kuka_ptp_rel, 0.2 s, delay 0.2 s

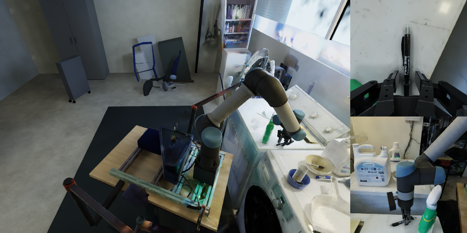R joints -147 -48 98 -139 -86 -12, 450 469 20, -5 5 -100, 71 -70 -7, 30. Camera 138 -794 1009, -34 73 -59, 91 42 0

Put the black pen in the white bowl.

PTP_REL {A1 -0.02, A2 -0.18, A3 -0.04, A4 0.23, A5 -0.01, A6 -0.02}
GRIP(30.4)
